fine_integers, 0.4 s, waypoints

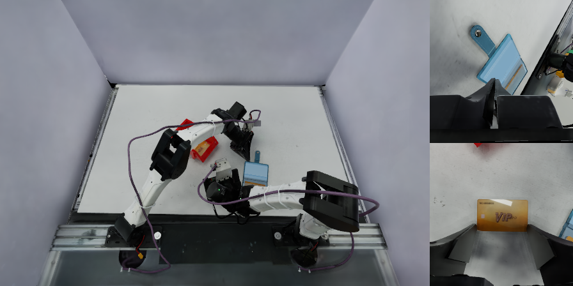R 189 -13 19, 73 24 -64, 32 -95 0, 84. L 306 -133 44, -28 -68 -68, -53 -48 70, 0. Camera -110 8 857, 51 0 -86, 0 -100 0
18924,-1309,1867,-26924,-4386,-12637,8427,30565,-13330,4385,21800,-7930,-380,0

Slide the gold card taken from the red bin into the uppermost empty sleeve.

18647,-1808,5513,-27153,-4496,-12451,7254,30546,-13339,4397,21787,-7930,-390,0
